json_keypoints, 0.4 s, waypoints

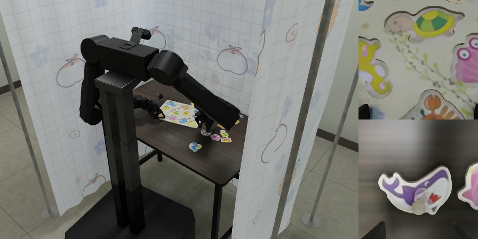R 432 -236 45, 0 0 -100, -15 -99 0, 49. L 459 80 19, 60 -39 -69, -56 -83 -1, 81. Base. Camera -1028 -971 1217, 70 43 -56, 53 -85 0
{"right": {"points": [432.4, -236.0, 164.5, 437.2, -201.8, 44.5, 427.0, -270.4, 44.6]}, "left": {"points": [386.3, 127.1, 102.0, 430.9, 38.1, 18.2, 486.7, 121.7, 19.5]}, "base": [0.0, 0.0, 0.000]}

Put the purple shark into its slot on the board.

{"right": {"points": [438.0, -235.9, 153.5, 444.1, -201.2, 33.5, 433.6, -270.8, 33.5]}, "left": {"points": [380.6, 129.2, 94.6, 423.1, 40.9, 9.0, 478.9, 124.5, 9.5]}}
